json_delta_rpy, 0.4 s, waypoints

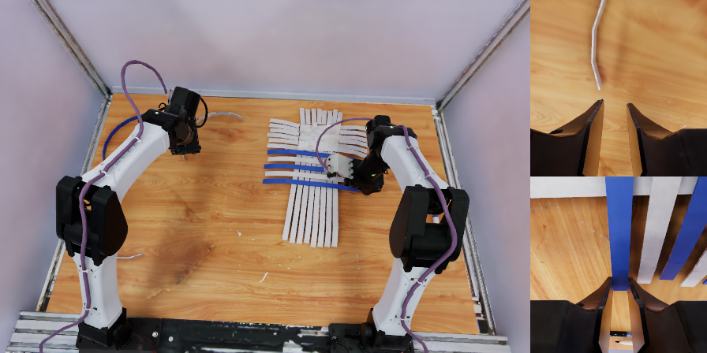R 390 -332 26, -6 14 -99, 99 -10 -8, 14. L 486 189 68, 44 15 -89, 19 -98 -7, 24. Camera 49 -48 855, 41 1 -91, 2 -100 0

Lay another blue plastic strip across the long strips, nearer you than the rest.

{"right": {"position": {"x": 0.3, "y": 0.9, "z": -0.6}, "rotation": {"roll": 0.2, "pitch": 0.3, "yaw": 0.0}, "grip": 0.00}, "left": {"position": {"x": -5.5, "y": 20.3, "z": -6.4}, "rotation": {"roll": -3.5, "pitch": 6.3, "yaw": 7.7}, "grip": 0.28}}
